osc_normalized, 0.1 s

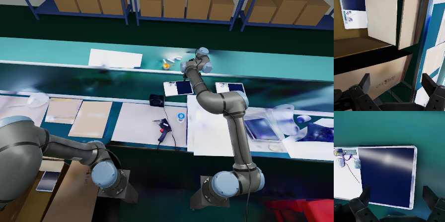R 850 -150 62, -5 23 -97, 20 -95 -23, 88. L -94 787 134, 64 -17 -75, 77 3 64, 87. Camera -186 -10 1079, 57 2 -82, 7 -100 2

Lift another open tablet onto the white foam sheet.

[0.000, 0.000, 0.000, 0.000, 0.000, 0.000, -1.00, 0.161, 0.034, -0.013, -0.011, 0.032, -0.060, -1.00]
